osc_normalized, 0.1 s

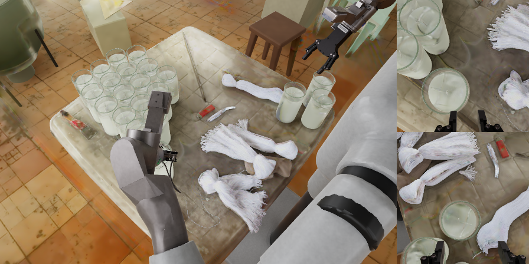R 282 -306 239, 20 55 -81, 94 -35 0, 69. L 394 264 205, 28 -41 -87, -82 -57 1, 27. Camera 66 468 857, 40 -41 -82, -72 -70 0

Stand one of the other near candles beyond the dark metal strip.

[-0.001, 0.000, 0.002, 0.000, 0.000, 0.000, -0.99, 0.001, -0.003, -0.008, 0.000, 0.000, 0.000, 0.27]
